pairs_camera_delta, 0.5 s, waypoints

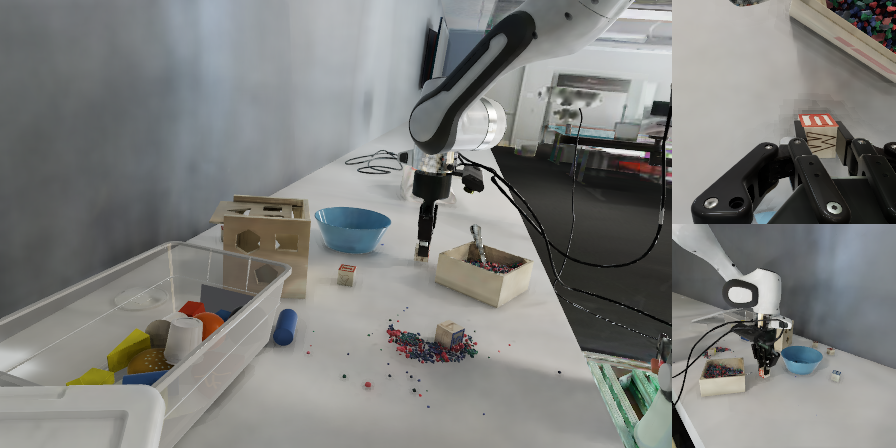R 188 52 982, -6 95 30, -26 27 -93, 30. Camera 363, 9 -95 -30

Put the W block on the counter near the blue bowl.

position x=-5 y=+6 z=+5 rotation rx=+0.1 ry=-0.3 rz=+1.5 grip=-29
